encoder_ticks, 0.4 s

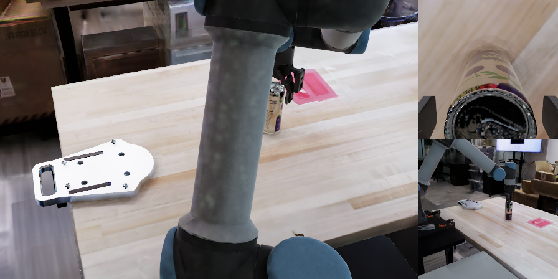R joints -213 -58 96 -128 -90 20, 607 -229 114, 0 0 -100, -79 -61 0, 72. Camera -341 261 890, 71 -24 -66, -32 -95 1
-370,1387,3139,593,1022,2274,72

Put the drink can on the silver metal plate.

-372,1387,3142,592,1025,2272,54
